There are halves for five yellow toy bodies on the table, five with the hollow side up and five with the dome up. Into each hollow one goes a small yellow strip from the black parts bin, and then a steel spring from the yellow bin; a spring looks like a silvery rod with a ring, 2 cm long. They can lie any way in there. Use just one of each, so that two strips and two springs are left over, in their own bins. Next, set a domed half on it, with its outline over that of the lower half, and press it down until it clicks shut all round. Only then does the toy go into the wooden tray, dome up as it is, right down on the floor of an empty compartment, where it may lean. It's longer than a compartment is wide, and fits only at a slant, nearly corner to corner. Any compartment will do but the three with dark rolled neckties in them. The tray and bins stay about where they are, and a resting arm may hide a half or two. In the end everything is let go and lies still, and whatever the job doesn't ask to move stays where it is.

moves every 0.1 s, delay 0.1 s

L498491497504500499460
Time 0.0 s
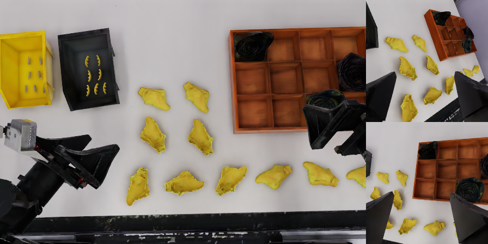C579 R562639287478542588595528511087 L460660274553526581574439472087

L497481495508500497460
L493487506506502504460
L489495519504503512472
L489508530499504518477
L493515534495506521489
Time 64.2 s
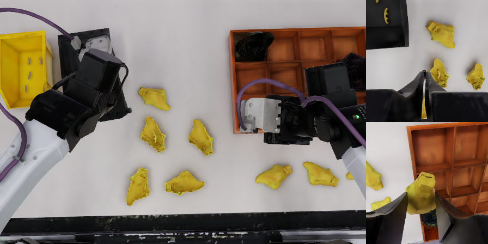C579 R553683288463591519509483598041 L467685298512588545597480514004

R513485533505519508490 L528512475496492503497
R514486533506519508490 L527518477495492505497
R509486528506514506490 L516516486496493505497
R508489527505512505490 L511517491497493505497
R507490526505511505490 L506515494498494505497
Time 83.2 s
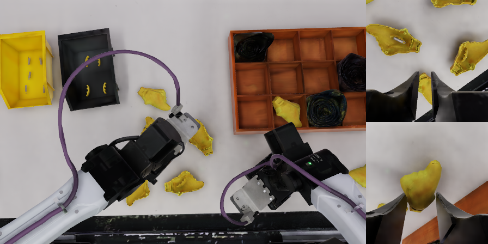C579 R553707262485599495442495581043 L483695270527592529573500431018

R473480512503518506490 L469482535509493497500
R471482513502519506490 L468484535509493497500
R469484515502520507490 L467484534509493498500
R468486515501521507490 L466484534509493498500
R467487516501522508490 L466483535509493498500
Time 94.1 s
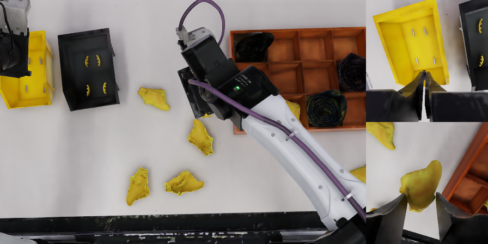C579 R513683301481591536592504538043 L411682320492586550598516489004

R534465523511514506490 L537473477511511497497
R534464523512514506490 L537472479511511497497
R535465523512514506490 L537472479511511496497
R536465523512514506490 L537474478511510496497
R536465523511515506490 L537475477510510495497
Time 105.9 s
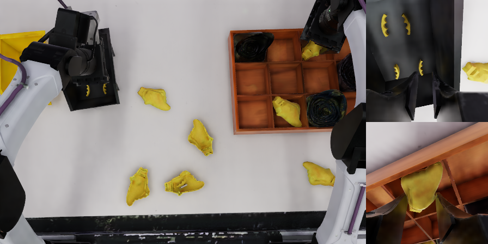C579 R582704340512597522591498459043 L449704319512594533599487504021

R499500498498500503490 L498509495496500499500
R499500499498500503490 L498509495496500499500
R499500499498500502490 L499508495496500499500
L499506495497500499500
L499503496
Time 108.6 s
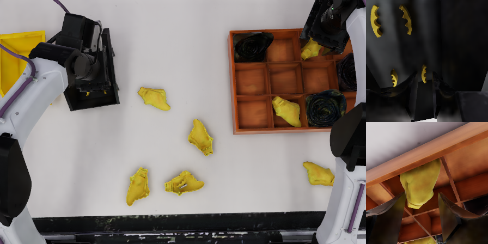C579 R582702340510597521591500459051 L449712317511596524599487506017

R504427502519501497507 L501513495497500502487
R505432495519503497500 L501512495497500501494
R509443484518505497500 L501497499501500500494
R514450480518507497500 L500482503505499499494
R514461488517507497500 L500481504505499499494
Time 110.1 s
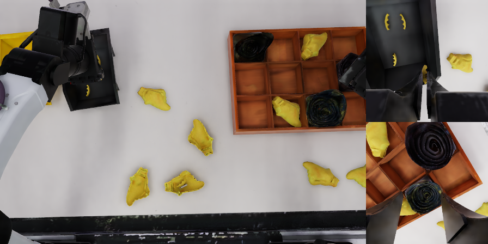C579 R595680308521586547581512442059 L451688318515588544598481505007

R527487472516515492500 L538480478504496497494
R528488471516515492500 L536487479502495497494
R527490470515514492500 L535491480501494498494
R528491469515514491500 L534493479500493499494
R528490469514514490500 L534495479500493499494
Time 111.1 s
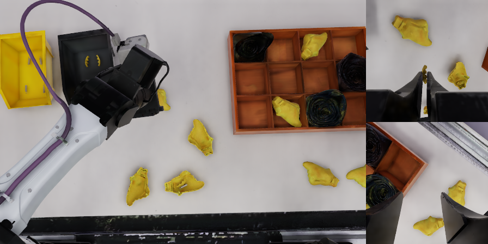C579 R612682277546571553560520422059 L484690298515591538597480509007

R523518473495510497500 L537494485501493501494
R518527474492508499500 L538494485501493502494
R512534481491505502500 L537497485500493503494
R508539486489503504500 L536499484499493504494
R506527493493502502500 L523496490501494503494
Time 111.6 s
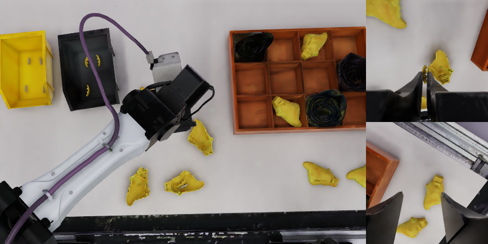C579 R617691266548578540550513415059 L499694290511594533598484514007

R504524496494501501500 L518498492501494504494
R504520498496500500500 L515498493501494504494
R504523498495501500500 L517499495502495504494
R504518498496501500500 L513497497502496503494
R504514498497501499500 L508498496502498503494
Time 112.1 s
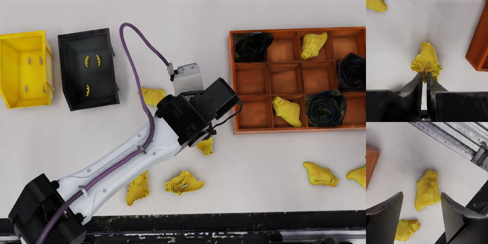C579 R616702264542585531550507413059 L508698285505595530598490519007

R505510499499501498500 L506497500502498503494
R505511499498501498500 L505497503503498502494
R504512498 L506498503503498502494
R504511498498501499500 L505498501503499502494
R504510498498501498500 L506496502503499502494
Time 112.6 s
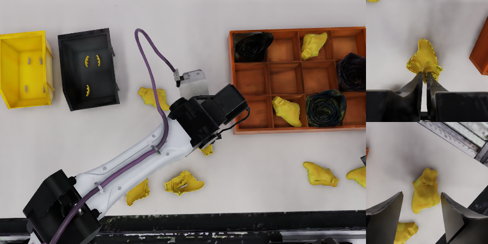C579 R616707263539588527549505413059 L509702283500596527598494521007

R504509498498501498500 L506495502503499502494
R504509498498501498500 L506495503503499502494
R505506499 L504493503504500501494
R505504499500501497500 L503491504504500501494
R505501499500501496500 L503489505505500500494
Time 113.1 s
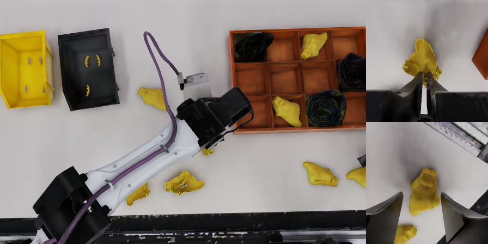C579 R615710262537590524549503413059 L510705282498597525598497521007

R505500499501501496500 L502488505505500500494
R505500499500501496500 L503488505504500500494
R505500499501501496500 L503488505504500500495
R505500500500501496500 L503489504504500500494
R505499500501500497500 L502492503503500500494
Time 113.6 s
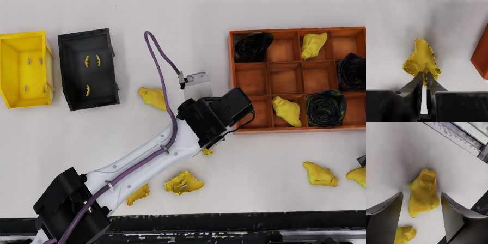C579 R615711262538589524549503413059 L511704283498596527598496521007

R504498501 L500496501
R502498501 L499497501
R501498500 L500497501
L500498501
L500498500
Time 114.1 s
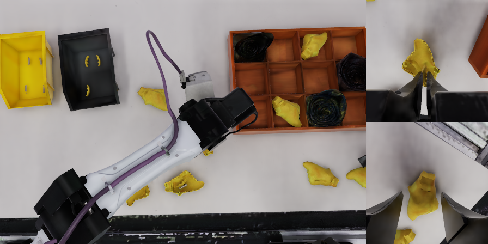C579 R616711262540588525549502413059 L511703283497596528598497521007

L501498501
L500498501
L501498501
L500498500
L501498500
L501498500
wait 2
R499503499498500501500 L499504500499500500495
R498507498497500502500 L498511500498500502495
R498508497497500503500 L498513499498500502495
R498510496496500503500 L498516498497500503495
R498508497496500503460 L498516498497500503514
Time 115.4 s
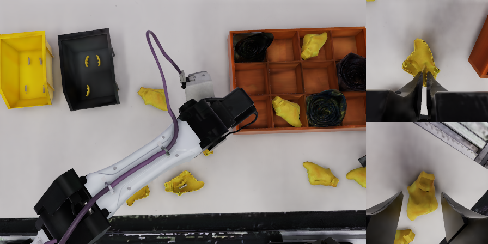C579 R617711262540589524549502413059 L511703283497596529598497521007

R498506498497500502460 L498516498497500503508
R498504499498500501460 L498515498498500503506
R499504499498500501460 L498514498498500502500
R499504499498500501460 L498513498
R499504499498500501460 L498509499
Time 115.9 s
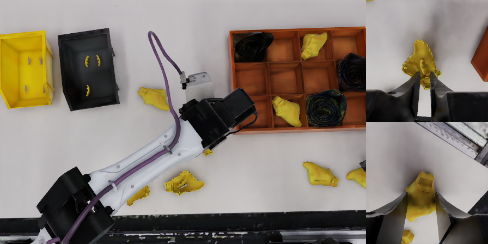C579 R616712262539589523549501413041 L510705283495596527598499521014

R499503499 L499505499
R499503499 L499504499
R499503499 L499504499
R499503499 L501496499500500499500
R499503499 L502487500502500497500
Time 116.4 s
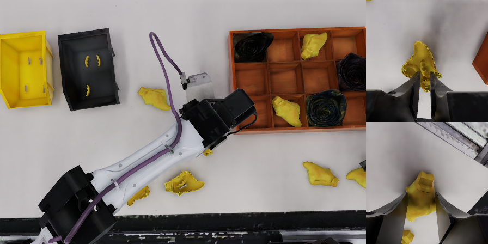C579 R616712262539589523549501413041 L510706283495596527598499521014

R502492502502500498490 L501475502503500495500
R504480505505500495490 L499465505505501492500
R498468508508495493490 L491457508507501490500
R492457511511489491490 L484450513508501489500
R480460511509482492490 L478451517509502489504
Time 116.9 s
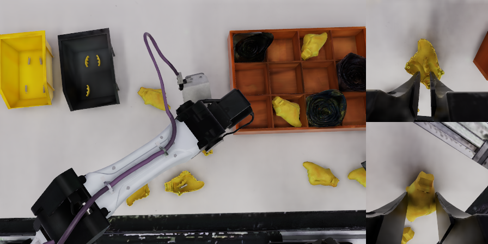C579 R617708262541587526550503413041 L508703283497596528598496522014

R469470509505476495490 L475458520509503490500
R459485505499472499490 L472470518508505492500
R454495501496471501490 L471476517507506493500
R452500498495470502490 L472479518508506494500
R452502496495470502490 L472478519508506494500
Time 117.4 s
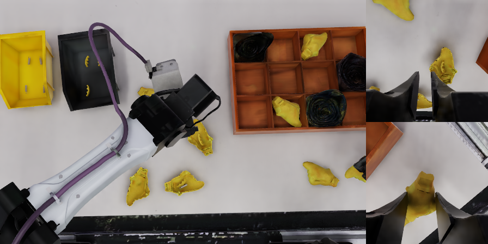C579 R607697265539582543572503431041 L496695288504594534597488522017

R453502496495470502490 L473477519509506494500
R453502497496470502490 L473478519509507494500
R454502497496470502490 L472478519509507495500
R454501496496471502490 L472479519509507495500
R455501495497471502490 L472479519509507496500
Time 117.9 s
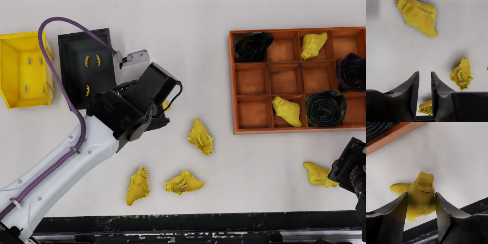C579 R591696264522584550592499461041 L482692293507592538597485520017

R454500495497471502490 L471480518509507496500
R455500496498471502490 L471480518509507497500
R455500496498471501490 L471480519509507497500
R456499496499471501490 L471480519509507497500
R457498497499472501490 L471480518509508498500
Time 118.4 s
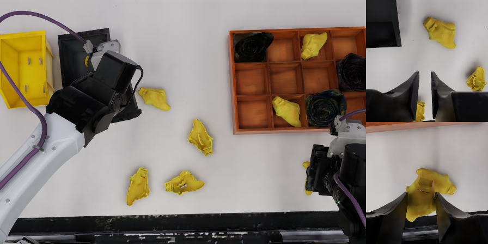C579 R576696263506585552600498492041 L469691298509591541597483517017

R457496497500472502490 L470481518509508498500
R457496498501472502490 L471480518510508499500
R457494499502472502490 L471481518510508499500
R456493501503472502490 L471481517509508499500
R456491502503472503490 L470480517509508499500
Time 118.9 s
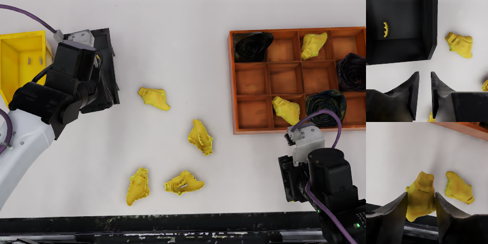C579 R561697260488587549595496531041 L454689304510589545597482514017

R455489505505472503490 L470480517509507500500
R453486508506471504490 L470480518509507500500
R451484509508471505490 L471479518509508501500
R451483509508471506490 L471478519509508501500
R450483508508471506490 L470477520510508501500
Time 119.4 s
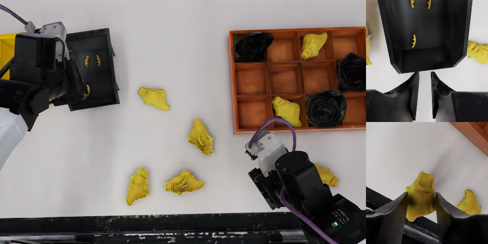C579 R547697258474587541579495561041 L440688308509588546598483512017

R450483507507470506490 L470475522510508501500
R449483506507470506490 L470474524510508501500
R449483505507470507490 L470474526509508501500
R449483504507470507490 L471479524507508501500
R448483504507469507490 L470487521504508502500
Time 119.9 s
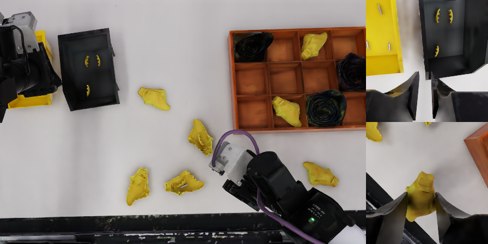C579 R533696257461586532554493584041 L425684313509586551598485509017

R448483503507469507490 L470493517502508502500
R448483502506468507490 L472498516500508501500
R449483500506468507490 L473502516498508501500
R449483499505468506490 L479510514496508500500
R449483498504468505490 L485517511494507499500
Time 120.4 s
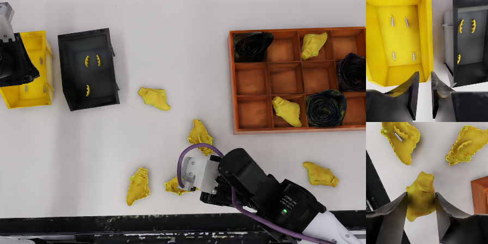C579 R519695257452586520522490597041 L412687318509587548599487506017

R450484497503468505490 L493523505493507498500
R452486495501468504490 L498525503493506498500
R458492491499469502490 L501523502494505498500
R463495489498472501490 L502518503495504498500
R469497488497475501490 L502513503497504498500
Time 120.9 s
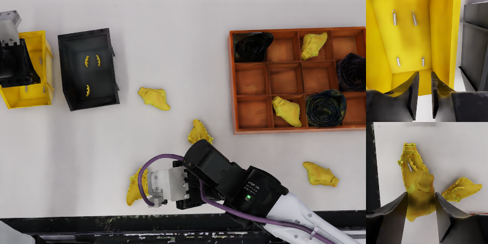C579 R504693258449586505488487599041 L409701317512593535599486505017

R477500488496481500490 L502508504498503498500
R483502489496485500490 L502503505499503498500
R486503489495488500490 L502501505500503498500
R488503489495490501490 L502500505500503498500
R487501490495491502490 L502499505501503498500
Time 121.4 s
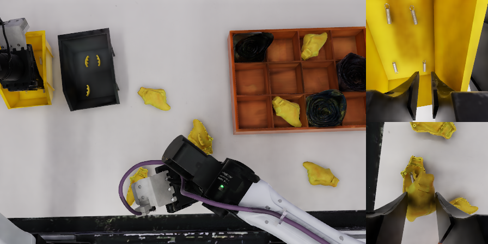C579 R499696256454588495471491595041 L409708316513595529599485506017

R487500490495492502490 L502499505501503498500
R487500490495492502490 L502499505500503498500
R487499490495493502490 L502499505501503498500
R489496490496494503490 L502496506501503498500
R490494490496496503490 L502493506502503498500
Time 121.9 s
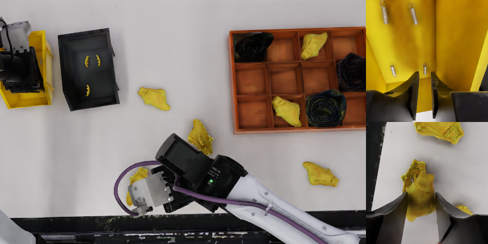C579 R497700256457590490466494594041 L409711315513596526599484506017

R490492491496496504490 L502491507503503498500
R490492491496497504490 L502491507503503498500
R490492492496497504490 L502491507503503498500
R492493493497497504490 L501491507503503499500
R495496494497498502490 L501492506502502499500
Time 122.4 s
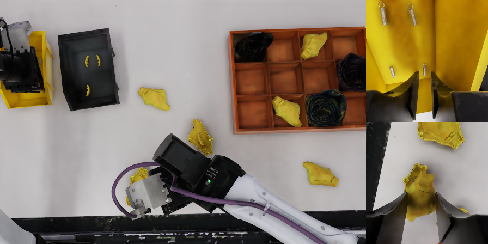C579 R496698255456589488464494593041 L409710316514595526599484505017

R498499496 L501494503
L501497501
hold
hold
hold
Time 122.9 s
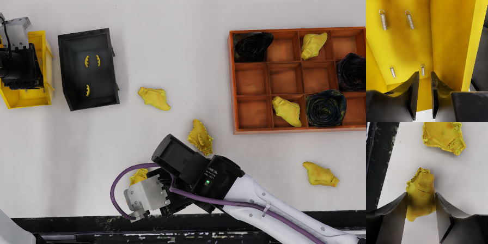C579 R495698253455588485462496593041 L410709317516595527598483504017

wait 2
R501506501500501499490 L499503500
R501512500498501498490 L499506499499499500500
R502516500498501497490 L499508498498499500500
R503518499497501496490 L500511497497498500500
R503516500498501497490 L500512497497498500500
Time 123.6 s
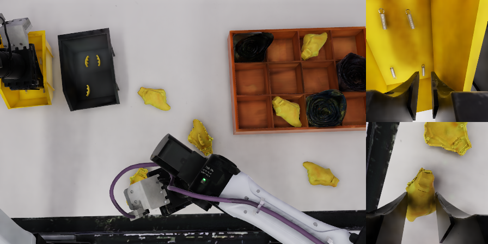C579 R495700253457589484462499593041 L409709317516595527598483504017

R503514500 L500511497497498500500
R503511500 L500508498
R505511499500501499490 L500506498
R508513498499501497490 L500505499
R509515497498502496490 L500505498
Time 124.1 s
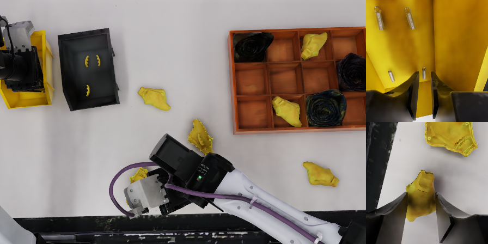C579 R495703253459589482462501593041 L410712316516596524598482504017

R511517496498502495490 L500506498
R512517496498502495490 L500506498
R512516496498502495490 L499506498
R511514497499502496490 L500506498
R512512496498502496490 L500506498
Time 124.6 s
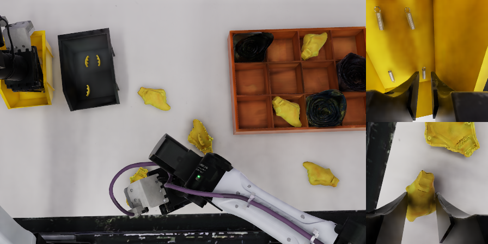C579 R495705253459590482462502593041 L410712316516596524598482504017

R511512496498502496490 L500506498
R511512496498502496490 L500506498
R511512496498501496490 L499506498
R511512496498501496490 L499505498
R511512496498501496490 L500505498
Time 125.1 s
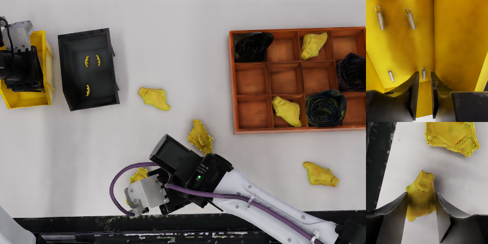C579 R496705253459589482462501593041 L410712316516596524598482506017

R511512495498501496490 L500505498
R510512495498501495490 L500505498
R510512495498501495490 L500505498
R511511496498501495490 L500505498
R511511496498501495490 L500505498
R504499499500501499490 L500507497498500500500
R498487502503500504490 L500509497498499500500
R497480503504500506490 L500509497498499500483
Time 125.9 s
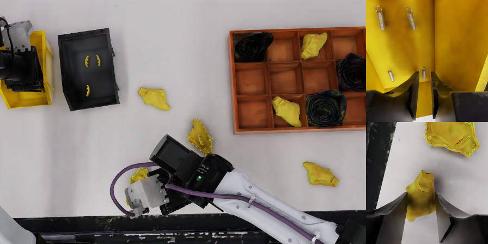C579 R496705253459589482462501593041 L410712316516596524598482506017

R496472504506500508490 L500509497498499500483
R495463506508501510490 L502509497498500500490
R494456507509501512490 L503508496
R500457510509502512490 L503494500501500500500
R505460513508503511490 L501481503505500501500
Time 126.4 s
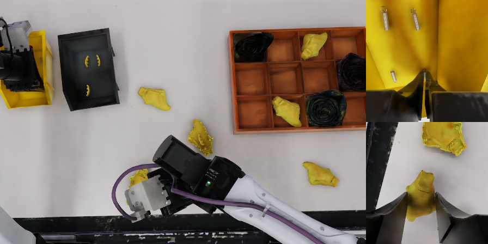C579 R495697254452587487463494593041 L409712317515596525598483507004

R512467517507505510490 L500467506509500501497
R517472521506506509490 L500453508513500502497
R520477522505506508490 L500440510516501502497
R520479522504506507490 L500429513519501503497
R519480521504506507490 L500425512520501503497
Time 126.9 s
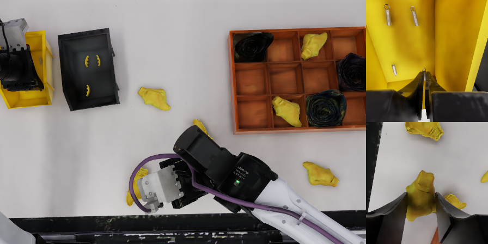C579 R500689260445583496471485595041 L409706317514594530598483507004

R520482520504506507490 L501428509519501503497
R521483519504505506490 L505432504518500502497
R521483520504505506490 L510434500518500502497
R521483521504505506490 L521441494517500501497
R521484520503505506490 L530447491516500500497
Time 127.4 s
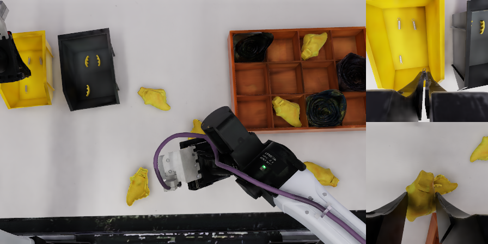C579 R508687269441581503481483597041 L409687319511588547599485505004

R522484520503505505490 L538457489513500499497
R522484519503505505490 L541465489511499498497
R521484520504505505490 L541474489509497497497
R520482521504505505490 L541480489507497496497
R520481521505505506490 L540481489506496496497
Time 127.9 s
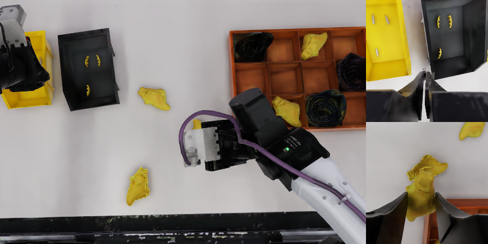C579 R516686276441580508491483598041 L423680314513584553599483502004

R520479522505505506490 L540481490506496496497
R519478524505506506490 L541481489506496496497
R518477525505506505490 L541481489505495496497
R517476526506505505490 L540481489505495496497
R518478526505505505490 L540481490504495496497
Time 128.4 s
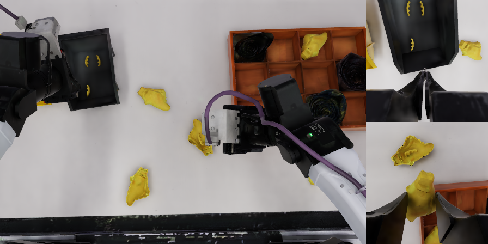C579 R526684285440578516502482598041 L442682308516584552598479504004

R519481526504505505490 L539482488504495496497
R520483526504506505490 L539482488503495496497
R520483526504506505490 L539484487502495496497
R519482526504505505490 L539485486501495496497
R519481526504505505490 L539486486500495497497
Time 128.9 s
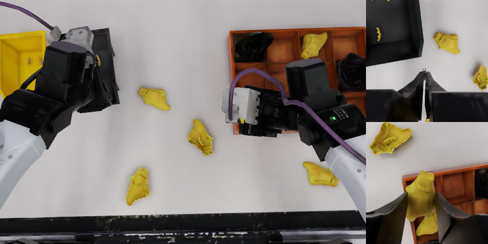C579 R534682292439576522512481598041 L458682303518584550597475506004

R519481527504505505490 L539487486499495498497
R520481525504506505490 L539488487498494499497
R520481525504506504490 L539487488499494499497
R520481526505506504490 L539485488499494500497
R520481526505506504490 L539485488499494500497
